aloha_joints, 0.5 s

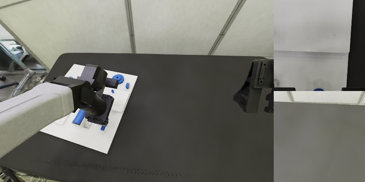R joints 1 71 72 -41 0 0, 338 -246 237, 76 1 -65, 2 -100 0, 73. L joints -13 106 74 -43 0 0, 339 172 45, 24 -5 -97, -22 -98 0, 12. Camera 161 7 526, 57 8 -82, 4 -100 -6
[-0.229, 1.852, 1.284, -0.758, -0.004, -0.007, 0.16, 0.012, 1.248, 1.250, -0.712, 0.003, -0.004, 0.99]

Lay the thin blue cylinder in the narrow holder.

[-0.082, 1.929, 1.442, -0.935, 0.025, 0.172, 0.00, 0.012, 1.248, 1.250, -0.712, 0.003, -0.004, 0.99]
